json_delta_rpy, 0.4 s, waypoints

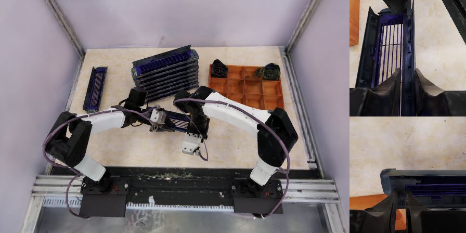R 206 -82 123, -10 1 -99, 24 97 -1, 11. L 223 27 105, -19 -93 -30, -96 24 -16, 18. Camera -184 -40 956, 48 6 -88, 3 -100 -6

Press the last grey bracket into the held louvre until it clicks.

{"right": {"position": {"x": 1.2, "y": -1.5, "z": 0.2}, "rotation": {"roll": -0.4, "pitch": 0.2, "yaw": -0.5}, "grip": 0.06}, "left": {"position": {"x": -0.6, "y": 0.4, "z": -1.2}, "rotation": {"roll": 0.1, "pitch": 0.2, "yaw": 0.1}, "grip": 0.00}}
